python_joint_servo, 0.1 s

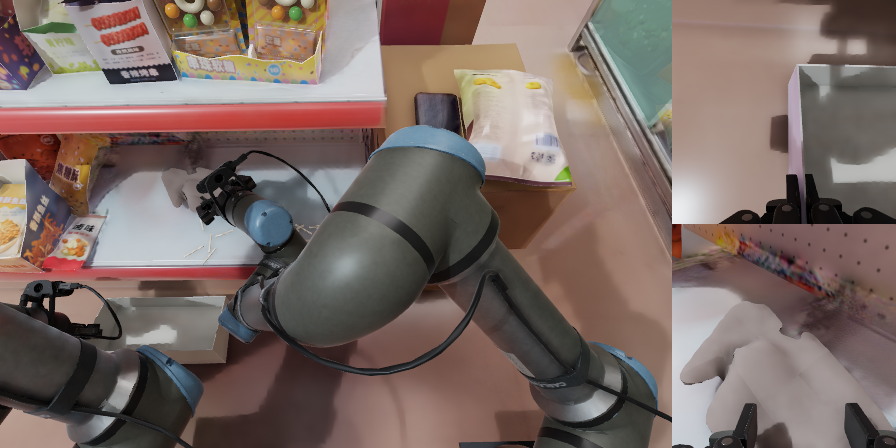R joints -33 -142 -98 26 78 4, 602 261 201, 64 55 -53, 69 -72 7, 60. L joints -24 -119 -146 -5 78 64, 311 532 65, 21 -11 -97, 2 -99 11, 5. Camera 68 -21 945, 51 0 -86, -2 -100 -1
right.servo_j([-0.582, -2.484, -1.707, 0.450, 1.356, 0.065])
right.gripper.move(0.060)
left.servo_j([-0.422, -2.079, -2.554, -0.092, 1.365, 1.119])
left.gripper.move(0.005)

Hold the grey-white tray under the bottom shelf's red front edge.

right.gripper.move(0.059)
left.servo_j([-0.446, -2.075, -2.577, -0.065, 1.363, 1.094])
left.gripper.move(0.004)
